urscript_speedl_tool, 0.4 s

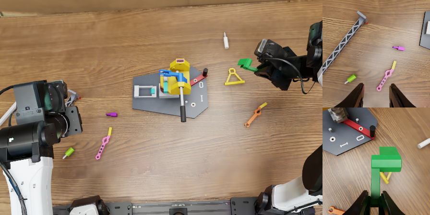R 261 721 356, -51 80 32, 46 -6 89, 15. L -265 663 203, -8 90 43, 98 0 18, 28. Camera 900, -3 94 33, 100 4 0

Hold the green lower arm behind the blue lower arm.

speedl(in_tool([0.113, -0.064, 0.044, 0.27, -0.12, -0.25]), a=5) # right
rq_move(255) # right
speedl(in_tool([0.000, 0.000, 0.000, 0.00, 0.00, 0.00]), a=5) # left
rq_move(181) # left
